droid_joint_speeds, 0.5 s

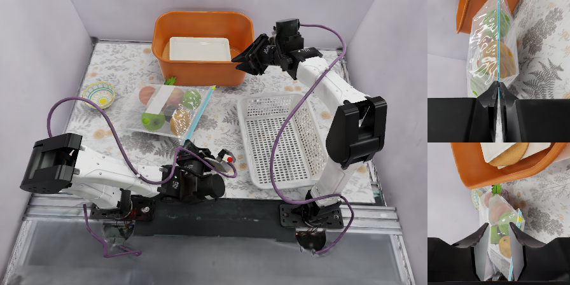R joints 18 104 88 -19 -25 60, 443 -50 227, 56 64 -53, -16 -54 -83, 25. L joints -88 76 36 -13 -76 10, 175 93 152, 98 -10 -19, -21 -45 -86, 2. Camera -180 20 853, 46 0 -89, 4 -100 2

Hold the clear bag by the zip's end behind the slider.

[-0.13, -0.19, -0.16, -0.01, -0.03, -0.07, 0.72, -0.06, 0.46, 0.08, 0.06, -0.04, -0.32, 1.00]
